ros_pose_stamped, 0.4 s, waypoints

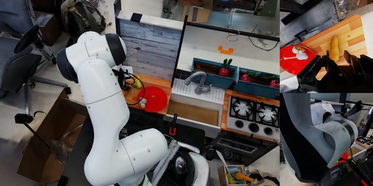R 507 220 74, 16 -8 -98, 41 91 -1, 49. Camera -185 -96 1265, 50 15 -85, 29 -96 0
pose: {position: {x: 0.5071, y: 0.2197, z: 0.0736}, orientation: {x: 0.210, y: 0.974, z: -0.022, w: 0.086}}
gripper: {position: 0.0487}

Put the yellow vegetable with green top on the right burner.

pose: {position: {x: 0.5119, y: 0.2197, z: 0.0158}, orientation: {x: 0.219, y: 0.970, z: -0.022, w: 0.101}}
gripper: {position: 0.0484}
